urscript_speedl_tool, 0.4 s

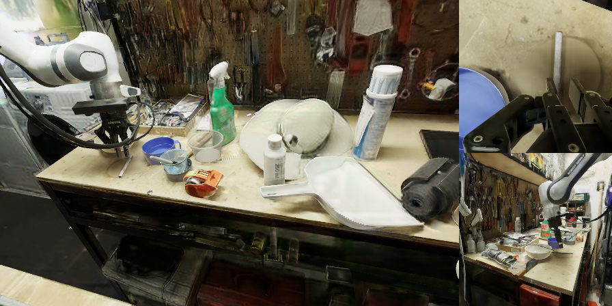R -374 400 630, 2 96 -28, -100 0 -4, 21. Camera 447, -4 56 83, 100 8 0

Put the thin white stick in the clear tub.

speedl(in_tool([-0.001, 0.000, 0.036, -0.01, 0.00, 0.00]), a=5)
rq_move(193)
